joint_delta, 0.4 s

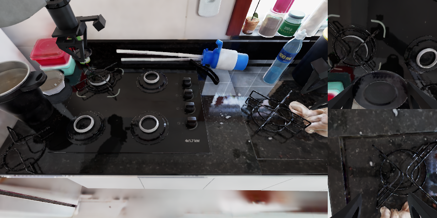R joints 17 -141 11 112 -67 5 47, 466 -374 171, 2 34 -94, 100 -6 0, 59. L joints 99 59 -93 -89 4 38 95, 624 330 218, -2 -5 -100, -99 -13 2, 66. Torso joints -334. Base. Head 0 54. Camera 160 59 542, 59 0 -81, 0 -100 0

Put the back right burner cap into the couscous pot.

R500500500500500500500501 L520550504491498450525459 B500500500
